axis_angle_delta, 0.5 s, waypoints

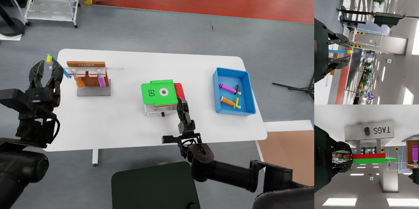R 488 -104 117, 100 0 0, 0 0 100, 29. L 585 418 324, 100 -5 0, -5 -98 17, 36. Camera 176 188 850, 37 -21 -91, -16 -97 16

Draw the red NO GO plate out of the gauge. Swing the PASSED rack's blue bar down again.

right position: 1.2 0.0 0.0; rotation: -0.77 0.62 0.17 0.5; gripper: 3.0
left position: 0.6 -0.1 0.0; rotation: 0.03 -0.34 0.94 0.5
